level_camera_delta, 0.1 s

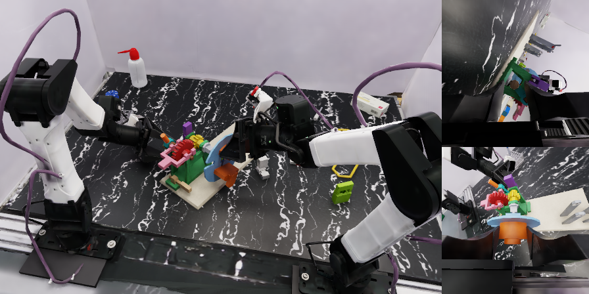R 28 581 605, -79 36 50, 61 36 71, 61. L -152 659 691, 87 44 24, 33 -86 38, 48. Camera 716, 0 69 72, 100 0 0

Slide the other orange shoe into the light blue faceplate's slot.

R491498508505501498460 L500500500500500500501
